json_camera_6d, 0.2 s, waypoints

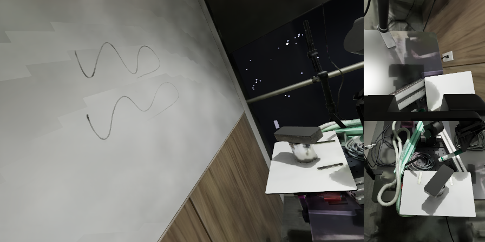R 410 31 378, -17 98 2, -80 -15 57, 16. Camera 413, -44 -88 -16
{"arm": {"position": [0.410, 0.031, 0.378], "rotation": [-0.569, -0.084, -0.818, -0.804, -0.152, 0.575], "gripper": 0.016}}

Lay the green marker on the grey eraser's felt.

{"arm": {"position": [0.387, 0.016, 0.406], "rotation": [-0.746, 0.072, -0.662, -0.657, -0.243, 0.713], "gripper": 0.000}}
